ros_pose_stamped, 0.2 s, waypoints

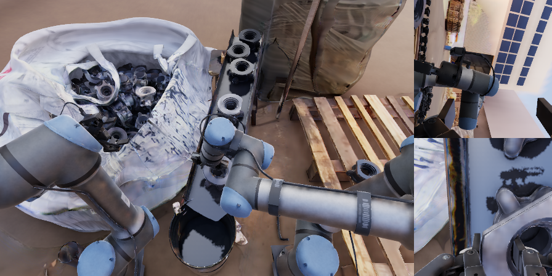R 317 -8 426, 23 12 -97, -23 -96 -18, 35. L 348 269 621, 0 -98 21, 18 21 96, 88. Camera -123 -14 1148, 63 0 -78, -2 -100 -2
right_pose: {position: {x: 0.3170, y: -0.0078, z: 0.4260}, orientation: {x: -0.984, y: 0.124, z: -0.106, w: 0.076}}
right_gripper: {position: 0.0349}
left_pose: {position: {x: 0.3478, y: 0.2687, z: 0.6205}, orientation: {x: 0.626, y: 0.057, z: -0.073, w: 0.774}}
left_gripper: {position: 0.0876}

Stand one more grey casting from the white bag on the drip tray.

right_pose: {position: {x: 0.3192, y: -0.0045, z: 0.4218}, orientation: {x: -0.985, y: 0.127, z: -0.105, w: 0.049}}
right_gripper: {position: 0.0000}
left_pose: {position: {x: 0.3478, y: 0.2688, z: 0.6204}, orientation: {x: 0.625, y: 0.058, z: -0.073, w: 0.775}}
